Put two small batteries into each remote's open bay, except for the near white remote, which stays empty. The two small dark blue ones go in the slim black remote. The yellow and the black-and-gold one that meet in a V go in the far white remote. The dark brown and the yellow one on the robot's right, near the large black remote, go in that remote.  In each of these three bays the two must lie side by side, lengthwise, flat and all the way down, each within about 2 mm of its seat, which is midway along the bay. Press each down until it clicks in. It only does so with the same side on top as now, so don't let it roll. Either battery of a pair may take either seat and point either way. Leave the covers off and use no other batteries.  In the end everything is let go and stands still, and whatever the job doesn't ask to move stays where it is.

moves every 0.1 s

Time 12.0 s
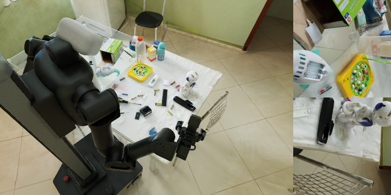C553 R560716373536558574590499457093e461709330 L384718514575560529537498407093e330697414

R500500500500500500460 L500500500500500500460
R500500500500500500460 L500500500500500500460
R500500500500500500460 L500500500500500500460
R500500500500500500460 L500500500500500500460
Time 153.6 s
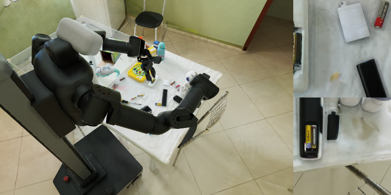C553 R574745426518595525577502437047e521666351 L510761495533593486455503411042e416668482

L500504500
L500504500
L500503501
L499504501
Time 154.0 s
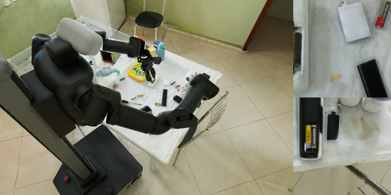C553 R574745426518595525577502437047e521666351 L511763495533593486455503411042e416669481

L499504500
L499504500
L499503500
L499504500
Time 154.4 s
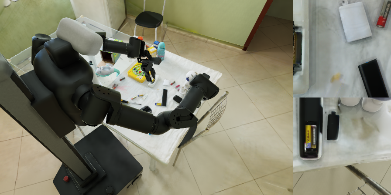C553 R574745426518595525577502437047e521666351 L510763495533593486455503411042e416669481

L498504499
L498505499
L498503500
L498503500
L498503500
L498503500
L498503500
L498503500
L498503500
L498503500
L499502500499500501514
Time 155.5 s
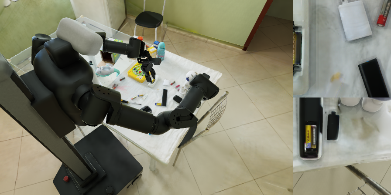C553 R574745426518595525577502437047e521666351 L511764495534593486454503411042e416669481

L500502500499500501505
L499497500
L498493500
L499486502
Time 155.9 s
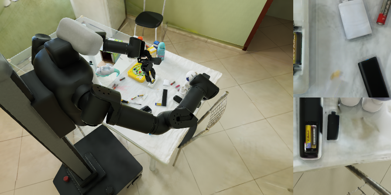C553 R574745426518595525577502437047e521666351 L510763494533593485454502411046e416668481

L501480505
L503473513
L504469519
L504464526
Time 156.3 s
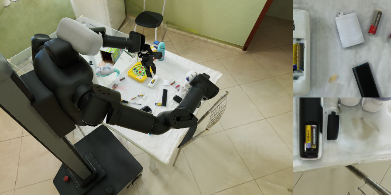C553 R574745426518595525577502437047e521666351 L511752499533593485454501411046e416664484

L502463528
L502476520
L501491509
hold
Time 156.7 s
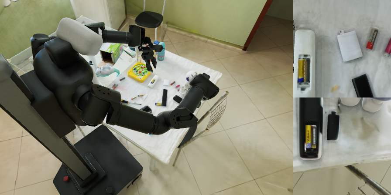C553 R574745426518595525577502437047e521666351 L512745505533593486454502411046e416659486

hold
hold
hold
hold
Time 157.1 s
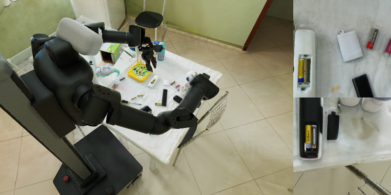C553 R574745426518595525577502437047e521666351 L511745505533593486454502411046e416659486

hold
hold
hold
hold
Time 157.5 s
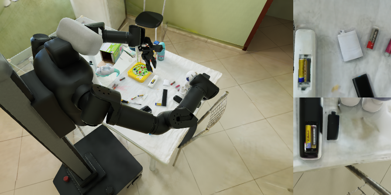C553 R574745426518595525577502437047e521666351 L511745505533593486454502411046e416659486

hold
hold
hold
hold
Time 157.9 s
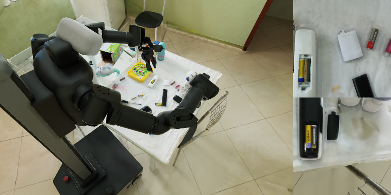C553 R574745426518595525577502437047e521666351 L511745505533593486454502411046e416659486

done
